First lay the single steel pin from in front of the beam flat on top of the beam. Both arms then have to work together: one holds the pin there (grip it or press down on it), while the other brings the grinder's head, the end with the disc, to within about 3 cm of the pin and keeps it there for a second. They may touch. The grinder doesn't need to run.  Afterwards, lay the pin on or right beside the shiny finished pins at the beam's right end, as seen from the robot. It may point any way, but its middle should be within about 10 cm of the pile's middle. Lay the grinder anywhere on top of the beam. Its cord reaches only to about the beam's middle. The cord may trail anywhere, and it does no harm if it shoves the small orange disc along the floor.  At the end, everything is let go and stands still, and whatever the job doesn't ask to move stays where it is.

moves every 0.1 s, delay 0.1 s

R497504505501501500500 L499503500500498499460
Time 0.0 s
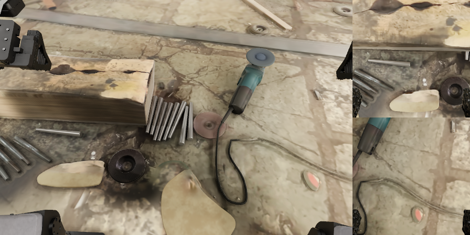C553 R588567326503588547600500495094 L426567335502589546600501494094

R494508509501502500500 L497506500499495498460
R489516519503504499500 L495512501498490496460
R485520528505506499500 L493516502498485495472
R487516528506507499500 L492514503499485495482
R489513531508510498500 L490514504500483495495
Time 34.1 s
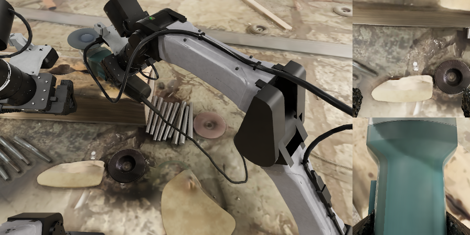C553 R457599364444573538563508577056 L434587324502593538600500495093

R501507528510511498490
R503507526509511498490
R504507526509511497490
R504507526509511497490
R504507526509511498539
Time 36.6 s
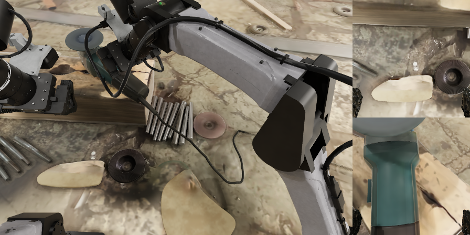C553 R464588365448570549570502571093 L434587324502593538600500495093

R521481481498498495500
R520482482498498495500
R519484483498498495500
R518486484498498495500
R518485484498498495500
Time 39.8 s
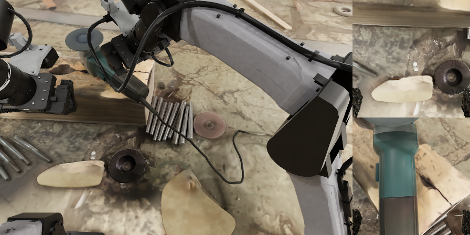C553 R469582360450572548569500572093 L434587324502592538600500495093

hold
hold
hold
hold
hold
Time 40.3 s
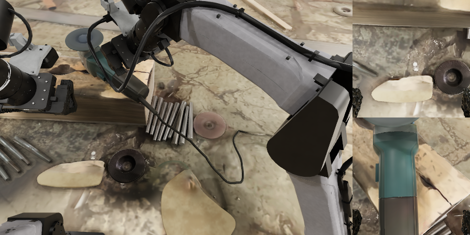C553 R469582360450572548569500572093 L434587324502592538600500495093

done
